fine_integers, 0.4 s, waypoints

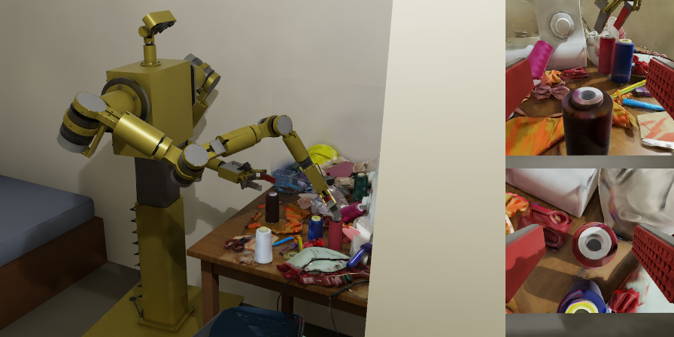R 683 -46 138, 46 23 -86, 45 -89 1, 67. L 409 84 145, 96 -27 -10, -27 -96 1, 81. Camera 990 -1676 884, -32 88 -34, 94 34 0
68293,-4564,13762,-28372,-6848,-7928,6721,40943,8385,14526,21785,-2972,19671,8136

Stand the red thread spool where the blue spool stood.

68287,-5007,11833,-28280,-6807,-7884,6371,40931,8364,14529,21782,-2974,19668,8300
